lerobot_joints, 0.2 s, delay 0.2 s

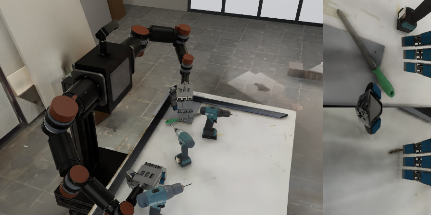R joints 148 -52 2 29 -4 95 -121, 390 -418 32, -7 3 -100, -59 -81 2, 74, tips -100 -54 143, -121 -143 145, -95 -161 142, -66 -175 139. L joints -164 -55 3 94 8 13 104, 384 186 80, 4 8 -100, 73 -68 -2, 75, tips -103 54 141, -119 147 144, -90 161 142, -58 169 137. Camera 871 -1475 1294, -28 78 -56, 94 34 0
{"right_j1.pos": 148.0, "right_j2.pos": -52.1, "right_j3.pos": 1.8, "right_j4.pos": 29.1, "right_j5.pos": -3.7, "right_j6.pos": 94.7, "right_j7.pos": -121.1, "right_grip.pos": 52, "right_thumb_x.pos": -99.6, "right_thumb_y.pos": -53.6, "right_thumb_z.pos": 142.9, "right_index_x.pos": -121.3, "right_index_y.pos": -143.3, "right_index_z.pos": 144.7, "right_middle_x.pos": -94.6, "right_middle_y.pos": -160.9, "right_middle_z.pos": 141.9, "right_ring_x.pos": -65.8, "right_ring_y.pos": -175.0, "right_ring_z.pos": 138.8, "left_j1.pos": -164.3, "left_j2.pos": -54.8, "left_j3.pos": 3.3, "left_j4.pos": 93.9, "left_j5.pos": 7.7, "left_j6.pos": 12.7, "left_j7.pos": 104.2, "left_grip.pos": 52, "left_thumb_x.pos": -102.5, "left_thumb_y.pos": 54.4, "left_thumb_z.pos": 141.3, "left_index_x.pos": -119.0, "left_index_y.pos": 146.6, "left_index_z.pos": 143.8, "left_middle_x.pos": -90.3, "left_middle_y.pos": 161.3, "left_middle_z.pos": 142.2, "left_ring_x.pos": -57.9, "left_ring_y.pos": 168.6, "left_ring_z.pos": 137.5}

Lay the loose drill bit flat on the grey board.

{"right_j1.pos": 147.9, "right_j2.pos": -52.6, "right_j3.pos": 2.0, "right_j4.pos": 27.9, "right_j5.pos": -3.9, "right_j6.pos": 95.4, "right_j7.pos": -121.3, "right_grip.pos": 54, "right_thumb_x.pos": -99.9, "right_thumb_y.pos": -54.3, "right_thumb_z.pos": 142.5, "right_index_x.pos": -121.3, "right_index_y.pos": -143.3, "right_index_z.pos": 144.7, "right_middle_x.pos": -94.6, "right_middle_y.pos": -160.9, "right_middle_z.pos": 141.9, "right_ring_x.pos": -65.8, "right_ring_y.pos": -175.1, "right_ring_z.pos": 138.8, "left_j1.pos": -164.3, "left_j2.pos": -54.8, "left_j3.pos": 3.3, "left_j4.pos": 93.9, "left_j5.pos": 7.7, "left_j6.pos": 12.7, "left_j7.pos": 104.2, "left_grip.pos": 53, "left_thumb_x.pos": -102.5, "left_thumb_y.pos": 55.0, "left_thumb_z.pos": 141.0, "left_index_x.pos": -118.9, "left_index_y.pos": 146.4, "left_index_z.pos": 143.8, "left_middle_x.pos": -90.2, "left_middle_y.pos": 161.1, "left_middle_z.pos": 142.2, "left_ring_x.pos": -57.6, "left_ring_y.pos": 168.1, "left_ring_z.pos": 137.4}
